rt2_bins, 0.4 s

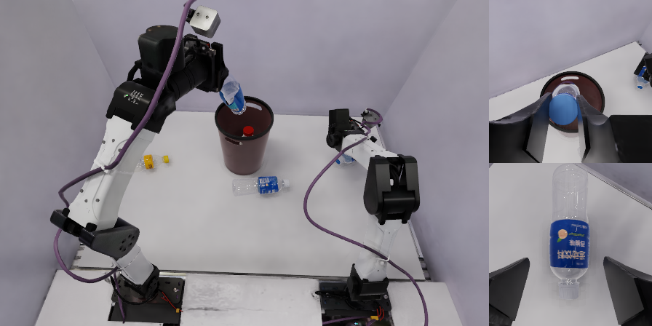R 510 -377 108, 50 -71 -49, -82 -57 0, 86. L 410 99 494, 88 -45 -17, -45 -89 1, 31. Camera -125 29 874, 57 0 -82, 3 -100 1

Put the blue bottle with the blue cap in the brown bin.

0 134 116 98 129 128 127 0 146 115 91 147 150 134 226
